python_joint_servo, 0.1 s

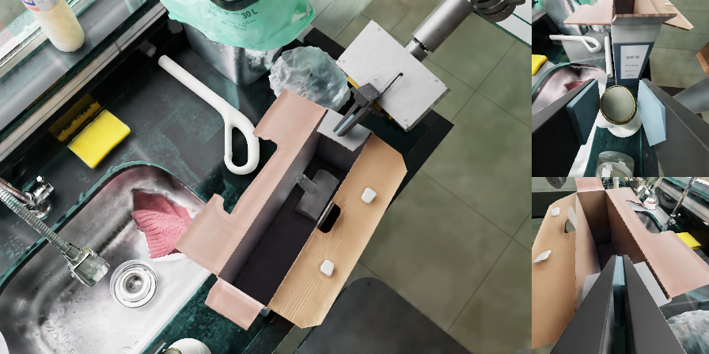R joints -1 45 141 74 -2 45 -111, 478 -246 229, 12 81 -57, 99 -14 1, 0. L joints -128 -86 104 -106 -62 104 34, 446 190 209, 10 -78 -62, -99 -12 0, 37. Camera 357 86 940, 21 -25 -94, -76 -65 0
right.servo_j([-0.009, 0.786, 2.468, 1.289, -0.043, 0.785, -1.936])
right.gripper.move(0.000)
left.servo_j([-2.234, -1.508, 1.818, -1.854, -1.091, 1.807, 0.588])
left.gripper.move(0.037)

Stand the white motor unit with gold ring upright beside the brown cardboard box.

left.servo_j([-2.227, -1.509, 1.818, -1.853, -1.087, 1.803, 0.593])
left.gripper.move(0.000)
